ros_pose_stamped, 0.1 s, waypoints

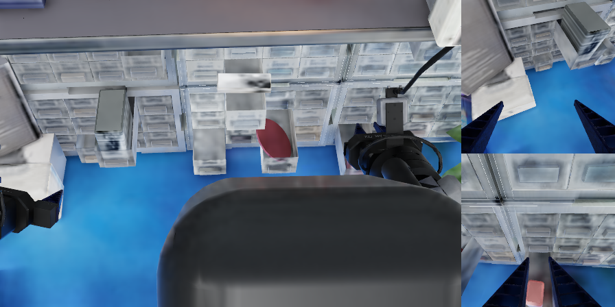R 559 -247 136, 91 6 -41, 6 -100 0, 30. L 432 317 182, 76 -23 -61, -27 -96 2, 103. Camera -24 21 944, 55 -2 -83, -4 -100 0
right_pose: {position: {x: 0.5594, y: -0.2466, z: 0.1364}, orientation: {x: -0.840, y: -0.024, z: -0.542, w: 0.018}}
right_gripper: {position: 0.0300}
left_pose: {position: {x: 0.4322, y: 0.3173, z: 0.1823}, orientation: {x: 0.888, y: -0.118, z: 0.439, w: 0.069}}
left_gripper: {position: 0.1034}

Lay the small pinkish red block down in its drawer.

right_pose: {position: {x: 0.5123, y: -0.2419, z: 0.1164}, orientation: {x: -0.939, y: -0.036, z: -0.343, w: 0.015}}
right_gripper: {position: 0.0449}
